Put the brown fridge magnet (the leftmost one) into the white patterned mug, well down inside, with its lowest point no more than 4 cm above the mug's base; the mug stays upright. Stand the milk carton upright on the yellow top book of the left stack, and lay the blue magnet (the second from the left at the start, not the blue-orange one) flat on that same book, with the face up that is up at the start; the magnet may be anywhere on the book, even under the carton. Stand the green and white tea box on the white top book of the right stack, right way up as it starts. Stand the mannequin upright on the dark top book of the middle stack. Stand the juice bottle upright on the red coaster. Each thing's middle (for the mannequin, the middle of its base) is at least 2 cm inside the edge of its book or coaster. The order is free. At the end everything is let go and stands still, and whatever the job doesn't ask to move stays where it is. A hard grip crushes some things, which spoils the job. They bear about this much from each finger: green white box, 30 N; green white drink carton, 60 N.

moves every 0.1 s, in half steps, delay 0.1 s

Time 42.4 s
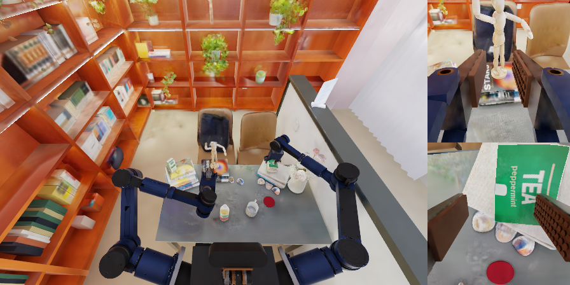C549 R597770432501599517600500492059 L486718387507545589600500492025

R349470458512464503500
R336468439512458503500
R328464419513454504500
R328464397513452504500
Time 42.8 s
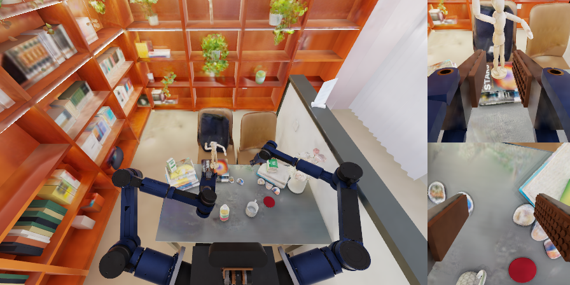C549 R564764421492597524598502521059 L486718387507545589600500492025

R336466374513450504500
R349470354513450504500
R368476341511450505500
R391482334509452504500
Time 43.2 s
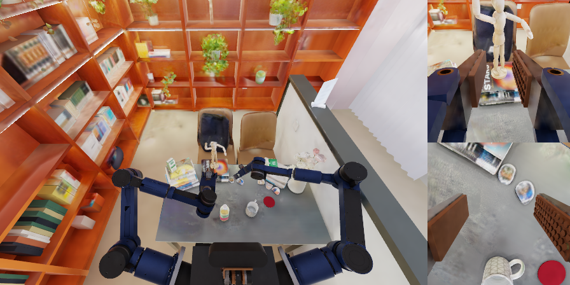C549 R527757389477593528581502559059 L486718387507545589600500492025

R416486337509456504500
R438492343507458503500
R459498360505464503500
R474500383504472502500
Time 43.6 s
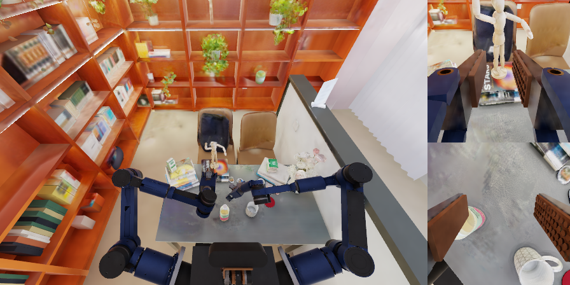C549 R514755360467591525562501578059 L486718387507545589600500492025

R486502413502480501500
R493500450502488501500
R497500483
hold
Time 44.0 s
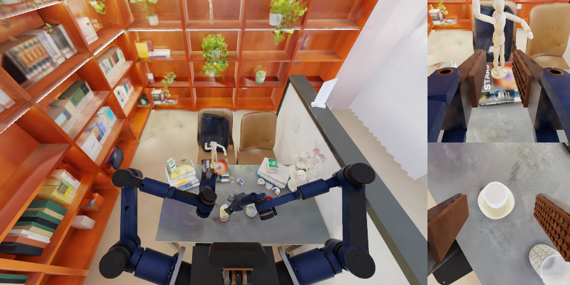C549 R511755344464591522551500586059 L486718387507545589600500492025

hold
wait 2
R496510500
R488522501
R487526500
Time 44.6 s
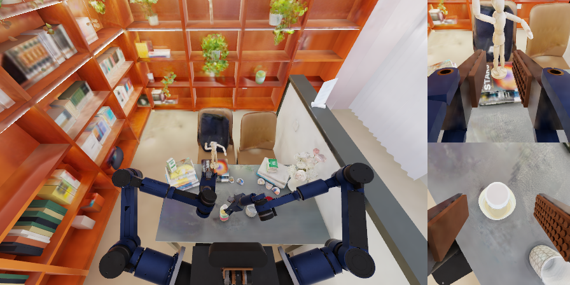C549 R510757344464590522551500586059 L486718387507545589600500492025

R492518498
R493518501
R491522505
R493520501
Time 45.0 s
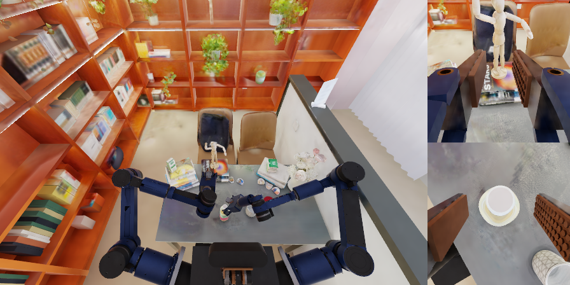C549 R508761345463590522551500586059 L486718387507545589600500492025

R495518502
R494520504
R495514502500500500460
R498504499500500500460
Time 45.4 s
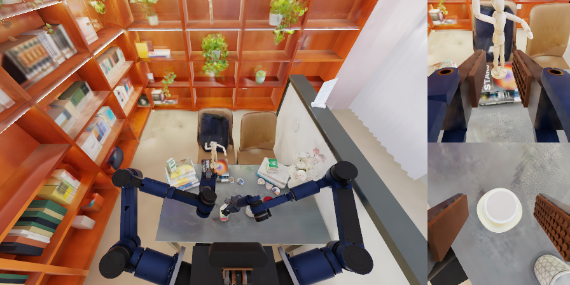C549 R506765345463590522551500586054 L486718387507545589600500492025

R500500500500500500460
R500500500500500500471
R500500500500500500472
R500500500500500500472
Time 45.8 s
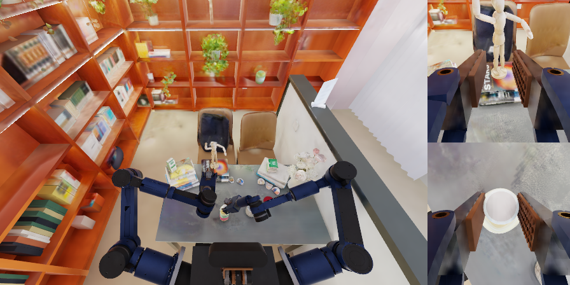C549 R506765345463590522551500586029 L486718387507545589600500492025

R500492500
R500482500
R500466500
R499454502
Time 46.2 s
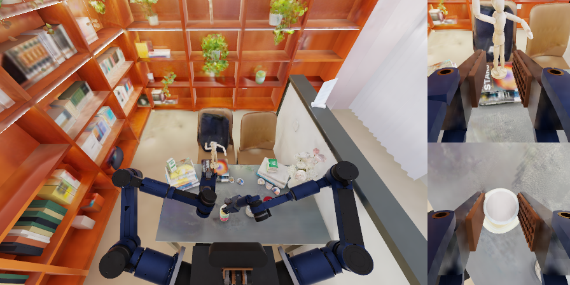C549 R506761345464591522551500586029 L486718387507545589600500492025

R498442504
R498432504
R498440504
R500452504
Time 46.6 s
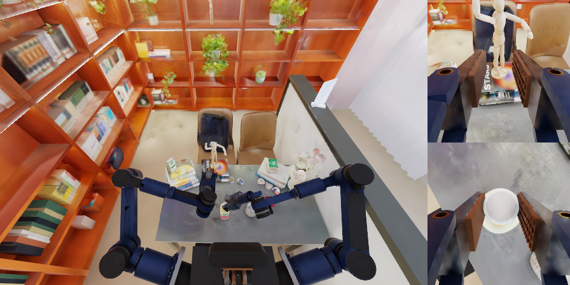C549 R506751345463591521551500586029 L486718387507545589600500492025

R499476502
R499492502
hold
hold
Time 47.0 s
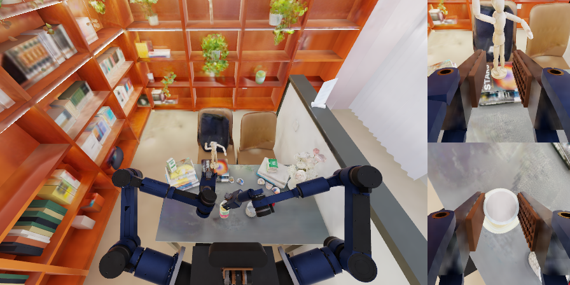C549 R506746345463590521551500586029 L486718387507545589600500492025

R513496511500506500490
R546488538499520497490
R592476571499540497490
R633466593501558498490
R668460599501570498490
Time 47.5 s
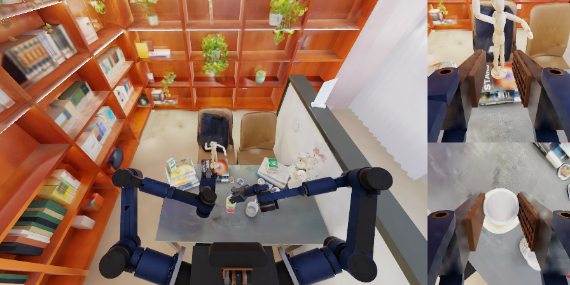C549 R520743355470591529569500573029 L486718387507545589600500492025

R694458591500576500490
R708462571502580501490
R708466547504580502490
R693472524503574504490
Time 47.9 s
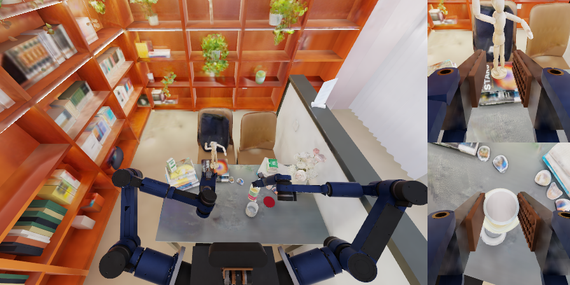C549 R567734373494591541599499516029 L486718387507545589600500492025

R665480508501564503490
R625488498501550503490
R573494495502530501490
R528496498500510500490
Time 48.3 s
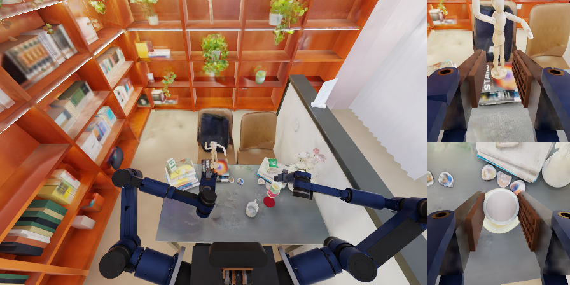C549 R593731374508591542598500481029 L486718387507545589600500492025

R504498500
hold
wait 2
R501512503
R505546509501502498490
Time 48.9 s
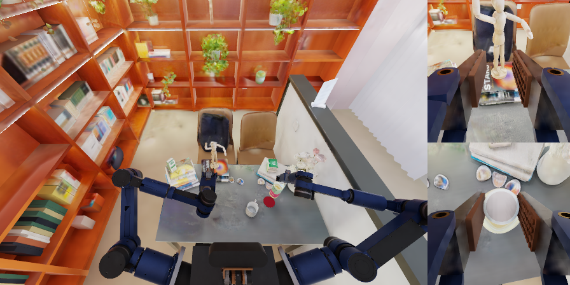C549 R595732374509591541598500478029 L486718387507545589600500492025

R507584512
R505608504
R502614492
R498600481
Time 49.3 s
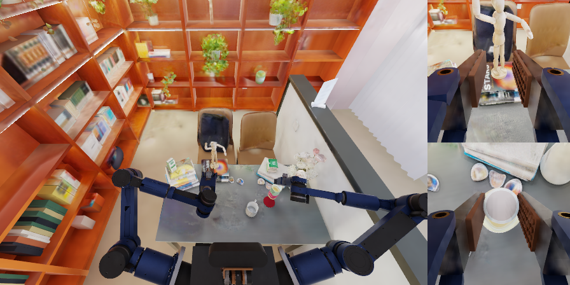C549 R596749376510590542597500477029 L486718387507545589600500492025

R496566480497498501490
R498526490
R501506498
hold
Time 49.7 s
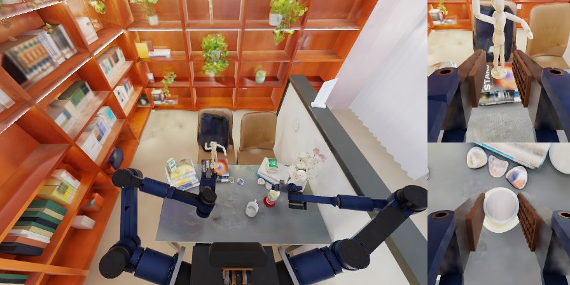C549 R595760373510591541598500478029 L486718387507545589600500492025

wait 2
R500510500
R500522500
R501520498
R501512498
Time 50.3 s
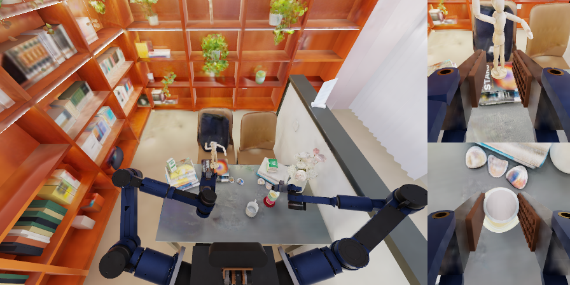C549 R595763373510591541598500478029 L486718387507545589600500492025

R500506500500500500525
R500502500500500500525
R500500500500500500523
R500500500500500500507
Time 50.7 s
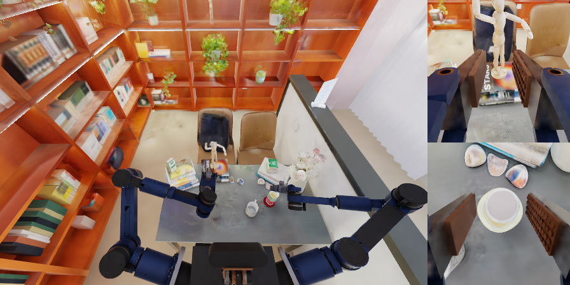C549 R595764373510591541598500478049 L486718387507545589600500492025

hold
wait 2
R498480490
R495460482
R493440477500500500507
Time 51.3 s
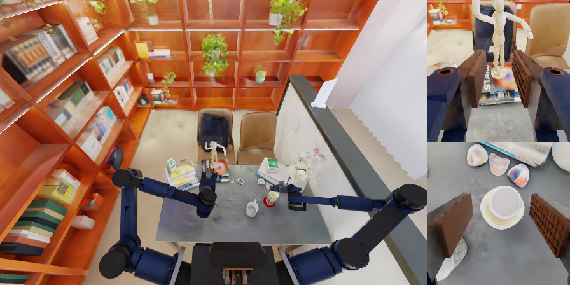C549 R594761372509591541598500478052 L486718387507545589600500492025

R493426472500500500507
R492430476502500501514
R492440480502498501511
R496468489502498501507
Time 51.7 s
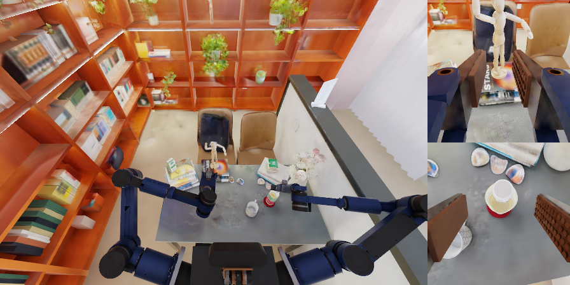C549 R593748366509591541598500478063 L486718387507545589600500492025

R498490499
hold
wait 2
R496502503499504502500
R484510510496510509500
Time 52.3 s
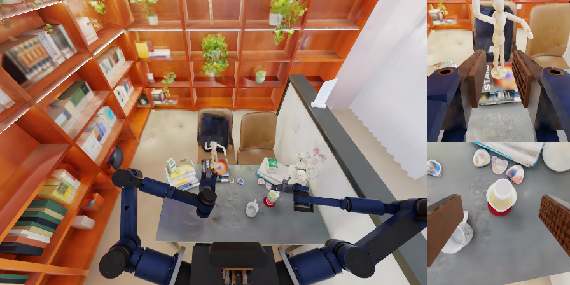C549 R593745365509591541598501478067 L486718387507545589600500492025

R467522522493518519500
R453534533490530526500
R440546542484538532500
R429556550483546536500
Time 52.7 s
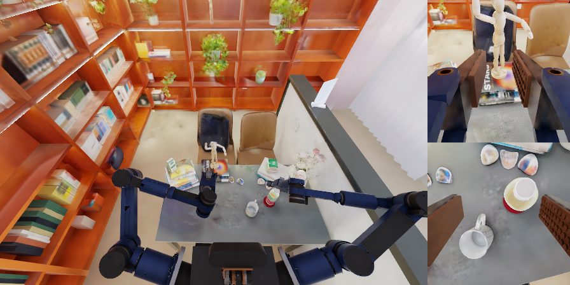C549 R585750371501594535591514460067 L486718387507545589600500492025

R423566558481554540500
R418576565479558543500
R420582570476564544500
R423588572476566541500
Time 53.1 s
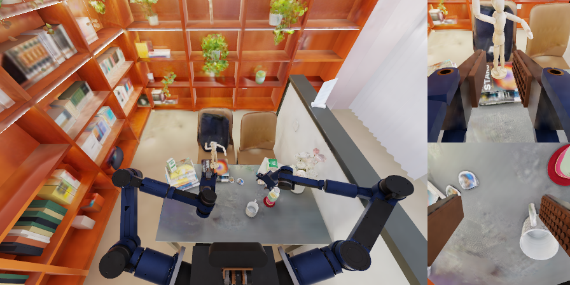C549 R568764385483595525557530424067 L486718387507545589600500492025

R427594573475568539500
R435598571475568539500
R445600567475566537500
R459598562475562533500
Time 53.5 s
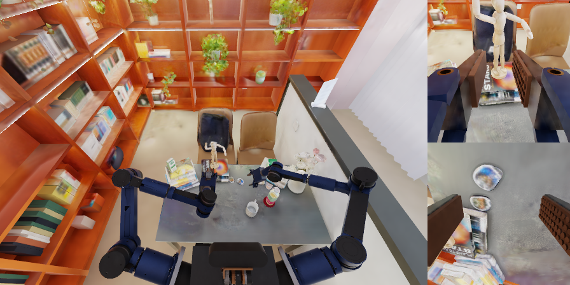C549 R553783402465591522501524403067 L486718387507545589600500492025

R468590553480556528500
R475580543482550524500
R484568532484540519500
R491550524489528513500
